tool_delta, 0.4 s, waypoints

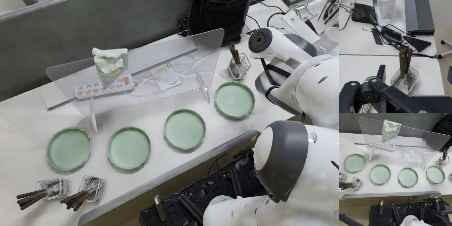R 480 693 531, 68 65 35, 45 0 -89, 89. Camera 1039, 0 92 38, 100 0 0

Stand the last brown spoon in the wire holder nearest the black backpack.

R501500502500500500499
